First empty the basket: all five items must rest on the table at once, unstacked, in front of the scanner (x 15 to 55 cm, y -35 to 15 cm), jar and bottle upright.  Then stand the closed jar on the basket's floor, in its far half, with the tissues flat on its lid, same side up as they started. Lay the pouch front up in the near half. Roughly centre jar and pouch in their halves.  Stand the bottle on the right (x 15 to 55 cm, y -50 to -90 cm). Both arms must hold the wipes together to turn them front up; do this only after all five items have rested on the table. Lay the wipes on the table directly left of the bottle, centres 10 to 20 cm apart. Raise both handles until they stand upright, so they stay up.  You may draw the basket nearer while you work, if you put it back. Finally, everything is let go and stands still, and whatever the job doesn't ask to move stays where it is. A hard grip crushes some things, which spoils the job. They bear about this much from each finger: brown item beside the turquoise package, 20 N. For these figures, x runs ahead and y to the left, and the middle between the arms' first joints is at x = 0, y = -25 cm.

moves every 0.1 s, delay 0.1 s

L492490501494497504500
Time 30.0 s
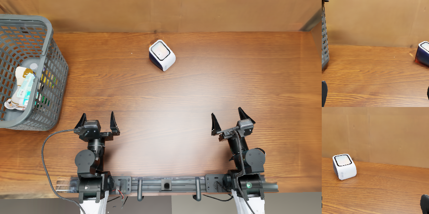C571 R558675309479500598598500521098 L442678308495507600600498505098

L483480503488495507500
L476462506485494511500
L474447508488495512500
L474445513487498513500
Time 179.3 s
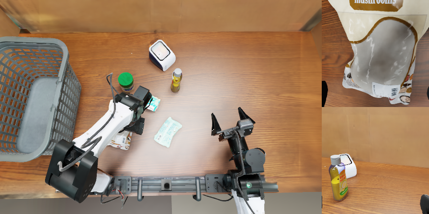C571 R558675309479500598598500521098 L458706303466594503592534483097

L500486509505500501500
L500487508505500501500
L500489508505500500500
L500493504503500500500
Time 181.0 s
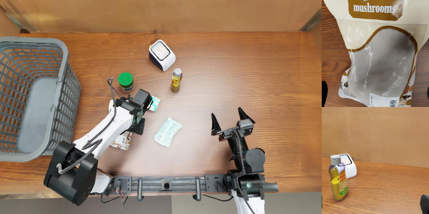C571 R558675309479500598598500521098 L459710304466594511592535485097

L495522490496501502500
L494522489495501502500
L494520489495501502500
L494520489495501503500
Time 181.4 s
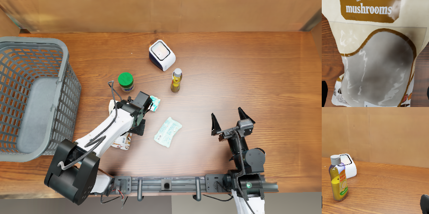C571 R558675309479500598598500521098 L459713304467594512593535485097

L494520490495501503500
L494521489494501503500
L494518489495501502500
L494515489495501502500
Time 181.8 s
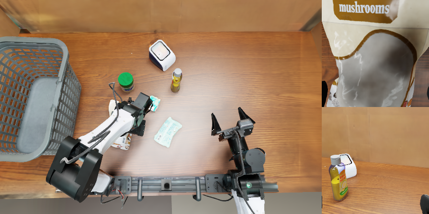C571 R558675309479500598598500521098 L459715304467594512593535485097

L494513489495501502500
L494512489495501502500
L494512489495501502500
L494512489495501502500
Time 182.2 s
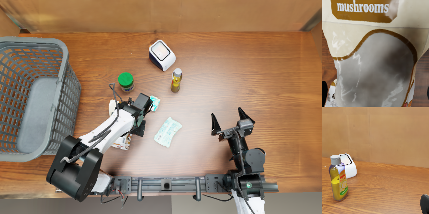C571 R558675309479500598598500521098 L459716304467594511593535485097

L496509492496501502500
L498506496
L499503498
hold
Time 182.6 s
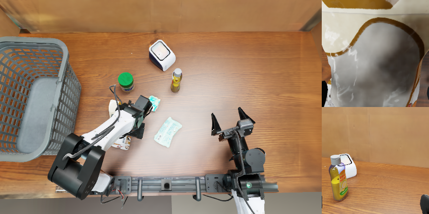C571 R558675309479500598598500521098 L457718302465593508592536483097

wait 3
L498500501
L495499501500500501500
L494499501500500502500
L491499502
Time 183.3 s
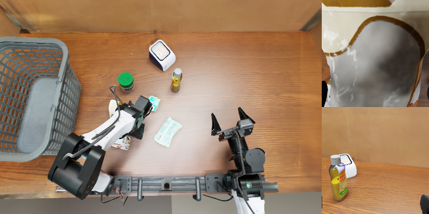C571 R558675309479500598598500521098 L457719301465593508591536482097

L490498503501499503500
L489498503501499503500
L492498503
L494498502
